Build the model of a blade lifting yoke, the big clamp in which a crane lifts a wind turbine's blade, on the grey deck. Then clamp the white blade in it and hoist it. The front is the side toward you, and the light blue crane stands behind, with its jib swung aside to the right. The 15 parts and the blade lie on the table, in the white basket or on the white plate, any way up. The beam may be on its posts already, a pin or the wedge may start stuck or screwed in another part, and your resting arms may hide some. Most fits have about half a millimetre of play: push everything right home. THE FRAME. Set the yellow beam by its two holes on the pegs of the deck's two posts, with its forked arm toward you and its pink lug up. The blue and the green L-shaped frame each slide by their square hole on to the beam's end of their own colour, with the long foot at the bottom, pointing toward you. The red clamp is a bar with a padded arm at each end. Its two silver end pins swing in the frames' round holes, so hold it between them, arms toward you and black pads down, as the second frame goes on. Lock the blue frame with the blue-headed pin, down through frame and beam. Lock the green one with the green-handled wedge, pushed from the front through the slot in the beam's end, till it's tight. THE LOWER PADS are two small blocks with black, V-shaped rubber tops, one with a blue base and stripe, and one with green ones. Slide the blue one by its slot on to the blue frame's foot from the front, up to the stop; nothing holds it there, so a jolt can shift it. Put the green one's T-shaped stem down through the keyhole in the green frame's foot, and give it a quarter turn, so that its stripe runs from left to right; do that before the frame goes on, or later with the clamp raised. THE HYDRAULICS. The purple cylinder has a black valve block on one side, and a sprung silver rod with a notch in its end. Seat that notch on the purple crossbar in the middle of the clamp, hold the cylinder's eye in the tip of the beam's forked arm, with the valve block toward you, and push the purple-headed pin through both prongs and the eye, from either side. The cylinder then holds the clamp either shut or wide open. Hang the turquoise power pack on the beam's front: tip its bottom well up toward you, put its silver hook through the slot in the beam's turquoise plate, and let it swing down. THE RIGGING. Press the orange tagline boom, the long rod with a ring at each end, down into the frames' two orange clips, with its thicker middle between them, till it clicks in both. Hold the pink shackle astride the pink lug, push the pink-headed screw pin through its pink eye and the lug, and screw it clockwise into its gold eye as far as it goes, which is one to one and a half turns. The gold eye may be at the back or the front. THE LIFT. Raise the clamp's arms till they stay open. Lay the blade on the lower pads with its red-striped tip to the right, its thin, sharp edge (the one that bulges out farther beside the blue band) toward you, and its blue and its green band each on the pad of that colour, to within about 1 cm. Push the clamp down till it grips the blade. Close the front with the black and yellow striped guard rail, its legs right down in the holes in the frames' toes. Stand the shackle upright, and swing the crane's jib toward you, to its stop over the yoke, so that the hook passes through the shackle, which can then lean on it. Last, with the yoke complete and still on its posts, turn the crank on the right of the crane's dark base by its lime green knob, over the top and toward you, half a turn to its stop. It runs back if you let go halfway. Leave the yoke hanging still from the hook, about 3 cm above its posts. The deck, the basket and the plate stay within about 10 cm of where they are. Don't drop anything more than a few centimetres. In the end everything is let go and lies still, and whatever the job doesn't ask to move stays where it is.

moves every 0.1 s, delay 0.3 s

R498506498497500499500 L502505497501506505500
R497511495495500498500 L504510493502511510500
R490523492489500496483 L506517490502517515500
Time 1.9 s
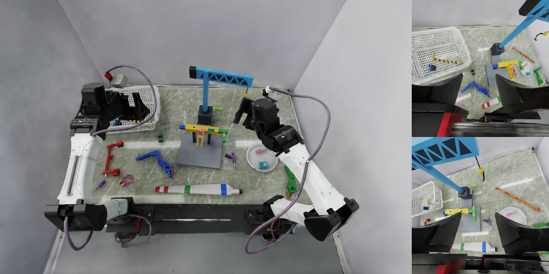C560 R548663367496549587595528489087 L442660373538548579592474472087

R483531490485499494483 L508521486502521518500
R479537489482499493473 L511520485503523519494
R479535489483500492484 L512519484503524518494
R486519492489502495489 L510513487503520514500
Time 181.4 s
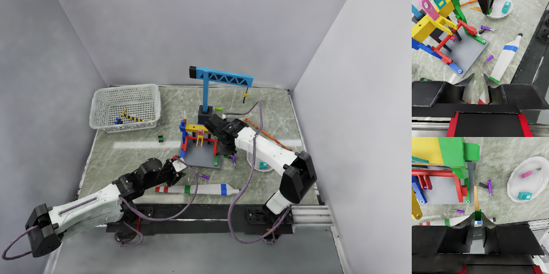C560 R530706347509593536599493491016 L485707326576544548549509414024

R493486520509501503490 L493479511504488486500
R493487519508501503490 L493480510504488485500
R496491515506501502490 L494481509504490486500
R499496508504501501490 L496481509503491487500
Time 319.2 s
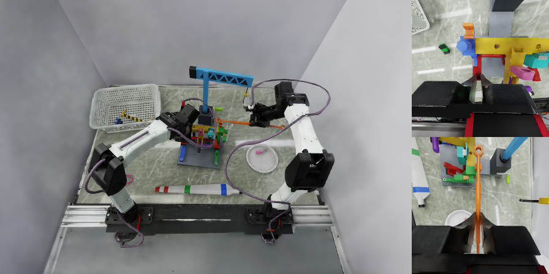C560 R555686374432570520511482598012 L484704363505587548599501489011

L500495503
L501495503
L501496503
L501496502
L501497502
L501497502
L501497502
L501497502
L501497502
L501497501
L500498501
L500498501
L500498501
L501499500500500499514
L501500500500500500513
L500502497498501500511
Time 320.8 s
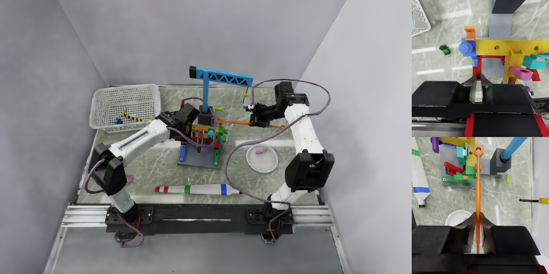C560 R555686374432570520511482598012 L483703363505587549599500489011

L497512488493502503500
L496520483490502504500
L495521482489503505500
L495521482489503505500
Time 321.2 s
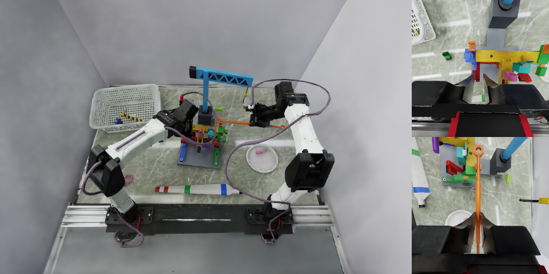C560 R555686374432570520511482598012 L485698368508582557600497491023

L495521482489503505500
L496520483490503504500
L496519485491502504500
L497517488492502504500
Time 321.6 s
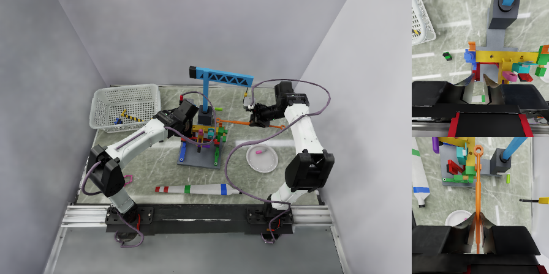C560 R555686374432570520511482598012 L485698368508582557600497491023

L497514491494501503500
L499509495497501502500
L500503498
hold
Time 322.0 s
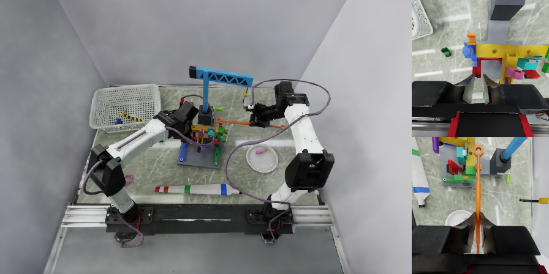C560 R555686374432570520511482598012 L484701365506586551599499489023

L501498502
L501498502
L501497502
L501498502
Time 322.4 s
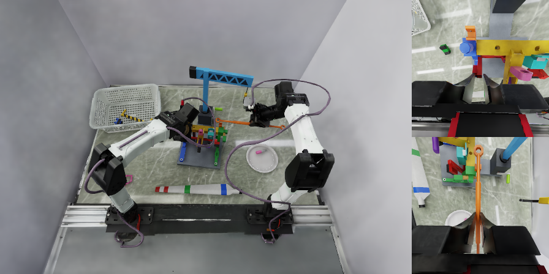C560 R555686374432570520511482598012 L483703363505587549599500489023

L500498502
L500498502
L500498502
L501498502
L501498502
L500498502
L500498502
L500498502
L501498502
L501498502
L499494496500500500500
L498490490498500501500
R497498498498500499490 L497481485
R493496496497501498490 L496472479497500502500
R481489494497502497490 L499464479499500500500
R471483494498503496490 L501459482501500498500
R476483496499504497490 L499469486
R474482500500505497490 L498477490502500498500
R473483505501506498490 L499484493503501498500
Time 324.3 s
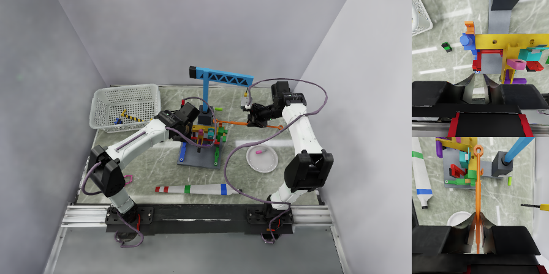C560 R550685373432571518510484598012 L484698360506587548599501487023

R467482509502505498490 L500485494506503497500
R473487509502504498490 L501488494505503498500
R473492513502505499490 L500490495506505497500
R471498518501505499490 L500491497508506497500
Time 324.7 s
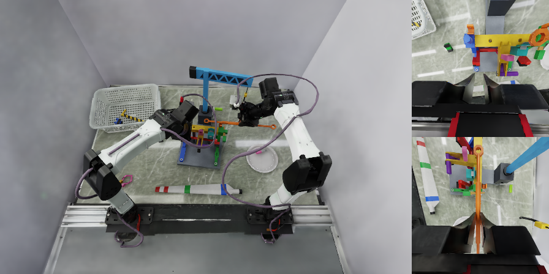C560 R538679370433572517509485598012 L484691359509585552599498486023

R463500520501504499490 L499493496509508496500
R468501520501503499490 L501492497508507496500
R468505521502504499490 L500491499510507495500
R468507524502504500490 L498493499511508495500
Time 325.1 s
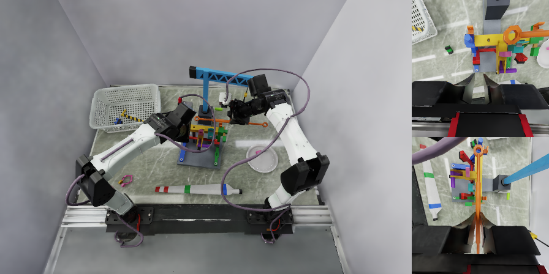C560 R529676370433572518509484598012 L483690357513582556598497482023

R461508526503504500490 L494497497512509495500
R468507524503503500490 L497494499509508495500
R469513524503503501490 L495495498512510494505
R470516526503504501490 L491500496513512493505
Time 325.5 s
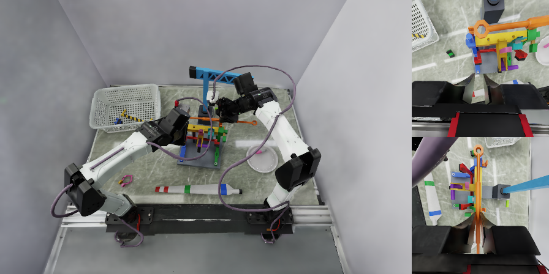C560 R519676372433572518508484598012 L481690356519576563597496475023

R476512524503504501490 L491504495510510495500
R474519523503503501490 L490501495510511494500
R478520523503503501490 L496497499511511493500
R483516522504503502490 L495503497508510494500
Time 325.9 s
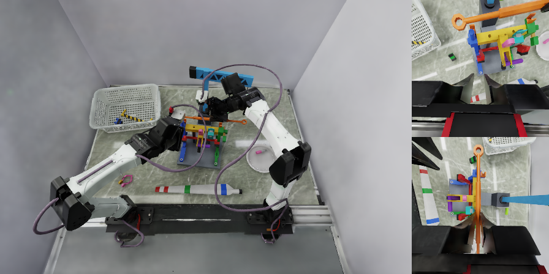C560 R509679375432571517508484598012 L476692353526568569594496467028

R488523518502503501490 L495503496508510495500
R493528515 L498500497508510494500
R496528513 L498502497507509495500
R497524512 L498501497506509495500
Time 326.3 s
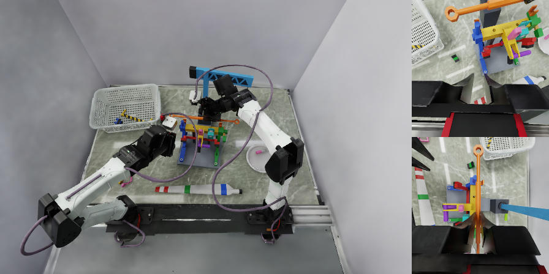C560 R503682378430569519509482598012 L471693351533560573592497461028

R497519511501502498490 L501499498506508495500
R498518510 L501500498505508496500
R498517509 L503499498504507496500
R499517509 L503498499503507497500
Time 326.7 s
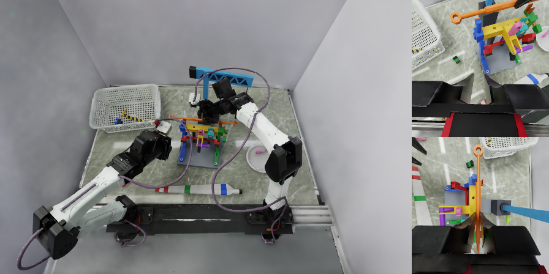C560 R502687378430569519510483598012 L467695350539554575590497456028

R500516509 L502499499503507496500
R500514509 L502500498503506497500
R500514509 L502500498503506497500
R500514509 L505498498502505497500
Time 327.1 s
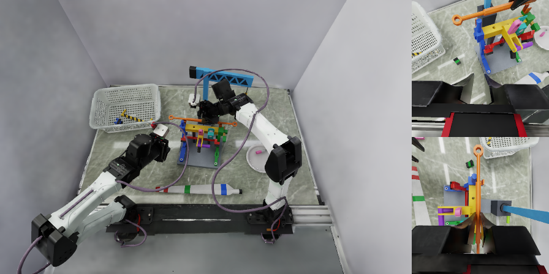C560 R502688378430569519509483598012 L466696349542549576588497453028

R500513508 L506497500501505497500
R500511506 L506498500500504498500
R500505503 L506499500499504498500
L506499500499503498500
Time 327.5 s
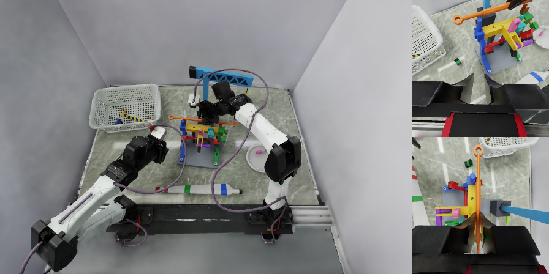C560 R502689380431569520510482598012 L464696349544546577587498451028

R500497500 L505499500499503498500
R500498499 L503499500
R500498499 L502499500
R500498499
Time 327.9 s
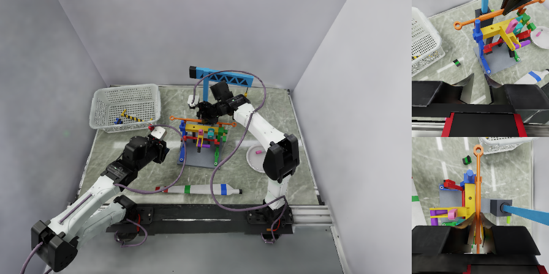C560 R502692381432571520511482598012 L465696348547545576586497449028

R500498499
R500498499
R500498499
R500498499
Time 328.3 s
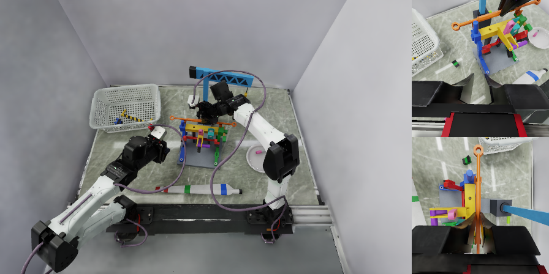C560 R502692381432571520511482598012 L466695348548545575585496448028

R500498499
R500498499
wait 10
R499499500
R499500501501499501490
R498502501
R498504501
R498505501
R498505501
R498505502
R499506501
R499504500
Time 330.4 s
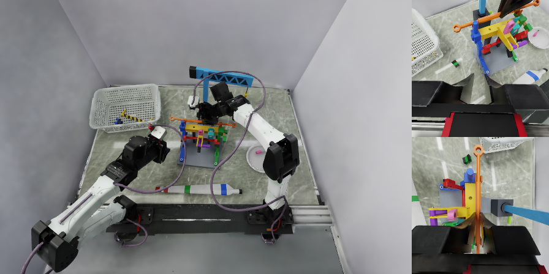C560 R502693381432571520511483598012 L466695348548545575585496448028

hold
hold
hold
R501503499499500500490
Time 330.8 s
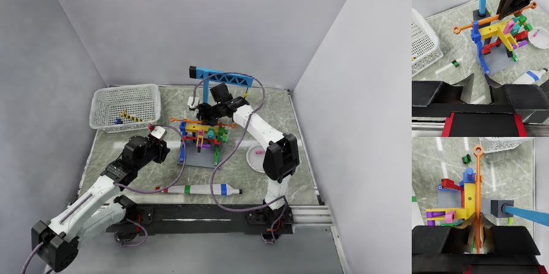C560 R501695381432570520511482598012 L466695348548545575585496448028

R502506498498500499490
R503509497497500498490
R504513496497500497490
R505516495496500497490
R506519494495500496490
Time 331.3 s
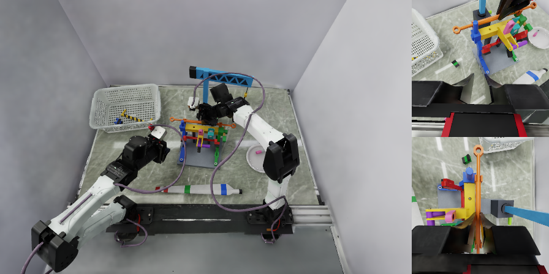C560 R501695381432570521511482598012 L466695348548545575585496448028

R507520493494501495490
R509522492493501495490
R509521492493501495490
R509522491492501494490
R510524490491501494490
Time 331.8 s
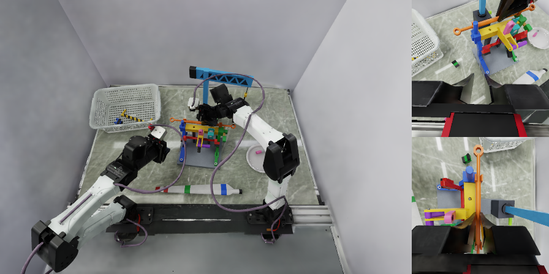C560 R501696381432570521511482598012 L466695348549545575585496448028

R511525490491501493490
R511528489491501493490
R512531488490501492490
R512531488490501492490
R512531488489501492490
R512531488489501492490
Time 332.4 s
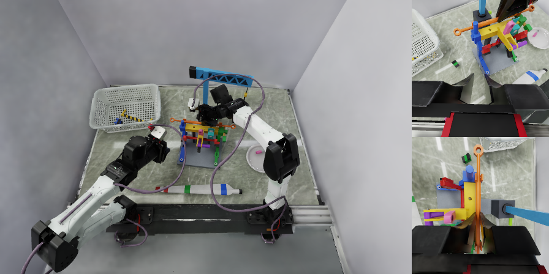C560 R501697381432570521511482598012 L466695348549545575585496448028

R512530488490501492490
R512530488490501492490
R512531488489501492490
R512530489490501492490
R511529490490501493490
R511529490490501493490
R509524492492501494490 L497502501498499501500
R506518493494500496490 L494503501497499501500
R504512495496500497490 L486506504494498501500
R502506497497500499490 L477510505492496502500
R501503497498500499490 L469515508489494503500
R500500498499500500490 L465517510487493503500
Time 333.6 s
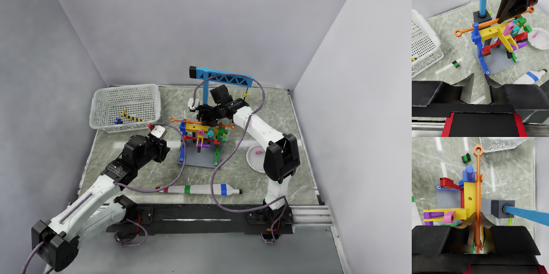C560 R501697381432570521511481598012 L465695349548545575586495449028

R500499499 L471516507488495503500
L471517509487494503505
L472519510487493503505
L472516511488492503500
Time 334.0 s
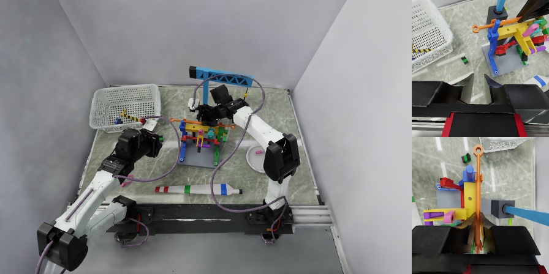C560 R501697381432570521511481598012 L455696355538551577591493459028

R500499499499500500514 L471519515487488503500
R500499499499500500509 L473522517486485503500
R500499499499500500508 L479519512488487503500
L484523514487485503500
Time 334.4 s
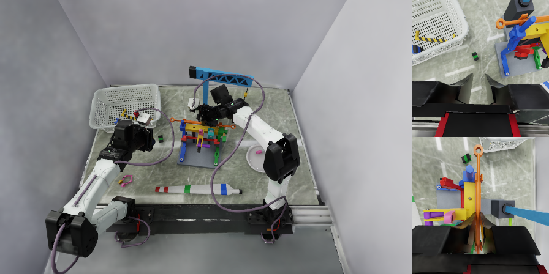C560 R501697381432570521511481598012 L445701361528561574595492470032

L490525515486483504500
R501495498499500500500 L498530520485481504500
R504492496498500499500 L505534519484480504500
R505481499 L512533513485482504500
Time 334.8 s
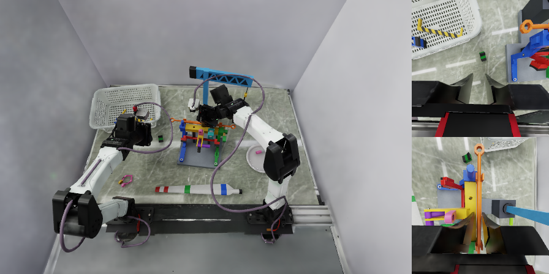C560 R502697381432570520511482598021 L440706367518569570598493482032

R504470503500501500500 L513529511487483504500
R496461505505501501500 L510523507490485504500
R488460507510501503500 L508521503491487503500
R487469508510501503500 L504517498492490503500
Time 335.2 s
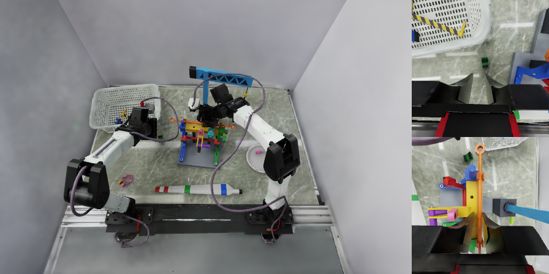C560 R502694380433571519511484598021 L444715376505579562600495498032

R483469502513502504506 L503515497492491503500
R479462498517502507506 L504515496492492503500
R479460490520504510508 L503513495493493503500
R480458483522504513500 L502513493494495503500
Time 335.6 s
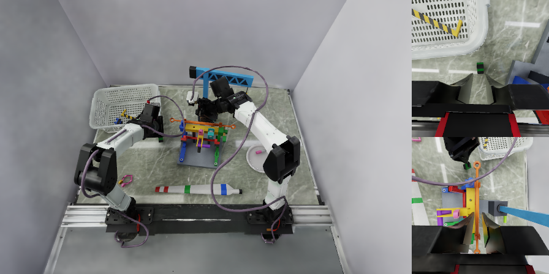C560 R500685380431569522511480597021 L448720380498582557600497508032

R484464477522505515506 L498510490494496503500
R486470475522506517500 L496507490495497503500
R489477486518506514500 L496505490495497503500
R491481486516507515505 L496506490496498503500
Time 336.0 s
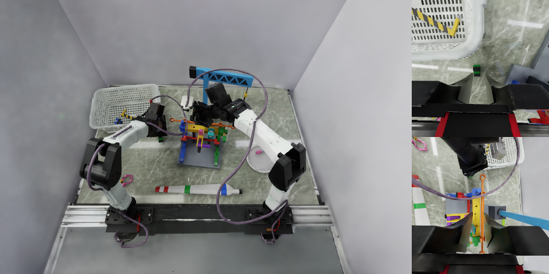C560 R494679372427563528511470595029 L450723382495584555599498512032

R492483486516507516505 L496506490496498503500
R495490482514507515500 L496507490495498503500
R496490477513505515500 L496506490496499502500
R497487479513506517500 L497506492496499502500
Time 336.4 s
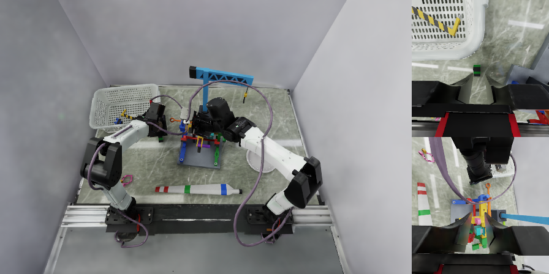C560 R492677361422552535515461591035 L450723382494584554599498513032

R499491480511506516500 L498503495
R501496477510506516500 L499502497
R502497478510505517500
R502496483509506516500
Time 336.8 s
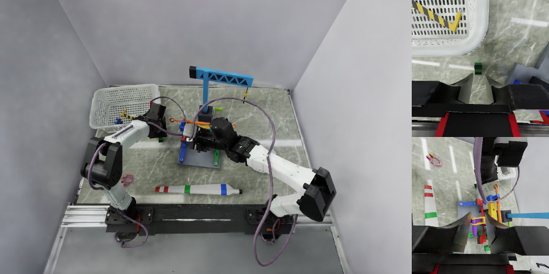C560 R492682349419544538518458589036 L449724380492585552599501514032

R504496484508506516500
R503493487508506516500
R504493490507505514500
R504493493506505513500
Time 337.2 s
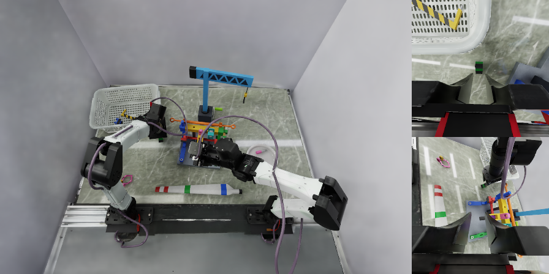C560 R494688338415537538521457588036 L449724379491586551599501515032

R503491497506505513500
R503493497505505512500
R503492499505505511500
R502489501505505510500
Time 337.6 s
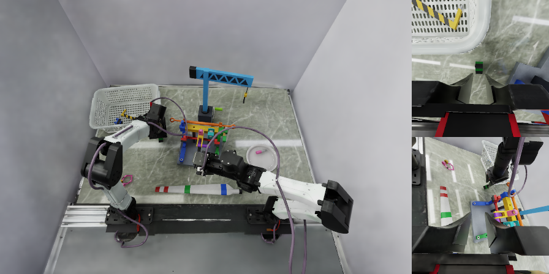C560 R496691331413530539524456587036 L449724379491586551599501515032

R502488502505505510500
R503490501504505510500
R502491502504504509500
R503491502504504508500
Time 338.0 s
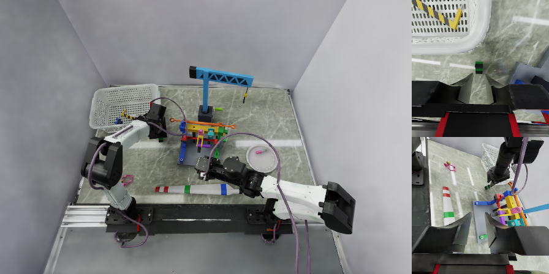C560 R497693328412526540526457586036 L449724379491586551599501515032

R502491502504504508500
R502491502504504508500
R502491504503504507500
R501489506503505507500
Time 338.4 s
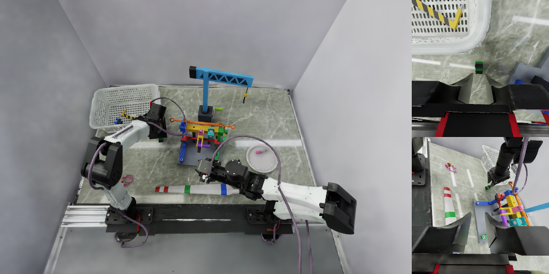C560 R497694327411524540527457586036 L449724379491586551599501515032

R501488507503505507500
R501488507504504507500
R501489506504504506500
R500489505503503505500
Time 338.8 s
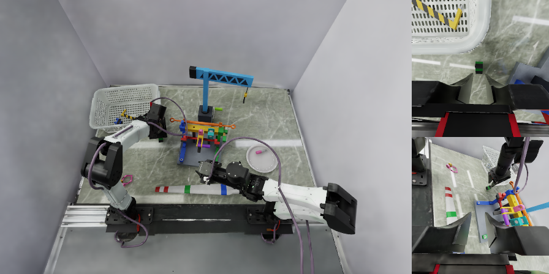C560 R498695326411523540527457586036 L449724379491586551599501515032

R499489505503503505500
R499492503502502503500
R499495501
hold
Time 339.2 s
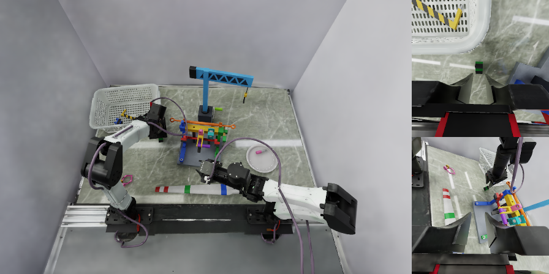C560 R498694327412520543531457585036 L449724379491586551599501515032

hold
hold
hold
hold
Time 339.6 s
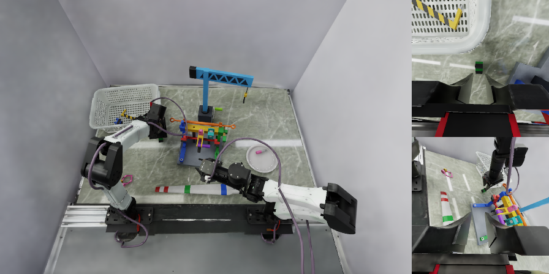C560 R498692328412516544534456583036 L449724379491586551599501515032

hold
hold
hold
hold
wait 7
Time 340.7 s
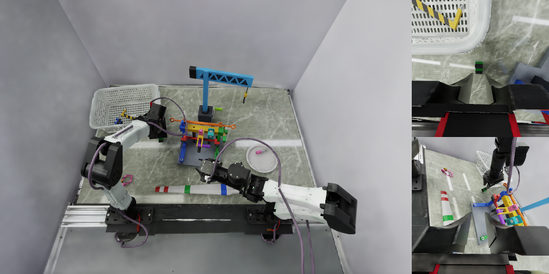C560 R498692328412517544533456583036 L449724379491586551599501515032

L500502503502501499500
L499503507504501499500
L498508508505501499500
L495514506504501500500
L493521502
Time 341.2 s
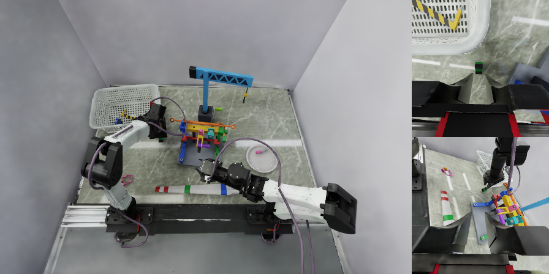C560 R498692328412518544533456583036 L449724380492585552599501515032

L493523499
L493519498
L492517498
L492516498
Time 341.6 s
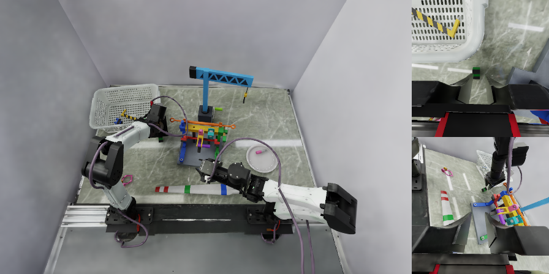C560 R498692328412518544533456583036 L450726384493582557599499514032

L491517498
L491518495
L491519494497500501500
L491519493496500501500
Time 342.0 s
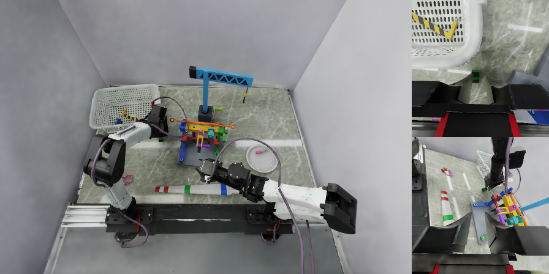C560 R498692328412518544533456583036 L451728385494581558599498513032

L491519491496500502500
L490518488495500502500
L489518486494500502500
L489517485493500502500
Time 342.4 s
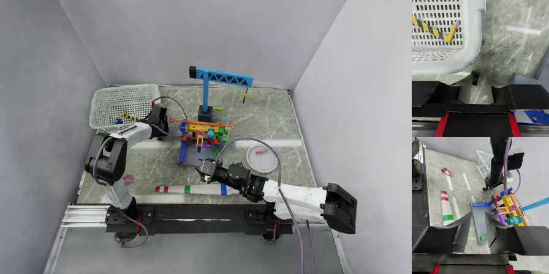C560 R498692328412518544533456583036 L451729387494580560599498513033

L489517484493500502500
L489517484493500502500
L491514486494500502500
L496510489495500501500
